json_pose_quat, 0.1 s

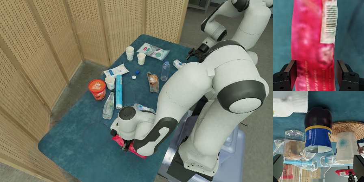R 238 -382 125, 32 75 -57, -92 39 0, 85. L 319 407 87, 0 0 -100, 5 -100 0, 47. Camera 106 699 997, 32 -55 -78, -86 -50 0
{"right": {"position": [0.238, -0.382, 0.125], "rotation": [0.387, -0.490, 0.739, 0.254], "gripper": 0.085}, "left": {"position": [0.319, 0.407, 0.087], "rotation": [0.001, -1.000, -0.025, 0.000], "gripper": 0.047}}

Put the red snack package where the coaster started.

{"left": {"position": [0.345, 0.420, 0.091], "rotation": [0.000, -1.000, -0.025, -0.001], "gripper": 0.010}}
